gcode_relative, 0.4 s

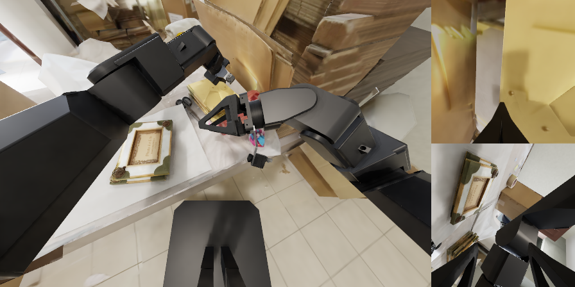R 388 34 225, 0 94 -34, -50 29 82, 60. L 760 -23 95, 34 -45 -83, -50 65 -56, 0. Base. Camera 217 24 438, 50 -1 -86, 0 -100 2

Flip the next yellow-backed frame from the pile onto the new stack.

T1 G91 G1 X0.0 Y0.0 Z0.0 A0.0 B0.0 C0.0 S59.9
T2 G91 G1 X21.1 Y-35.2 Z-13.0 A-0.5 B-0.9 C-0.1 S0.0
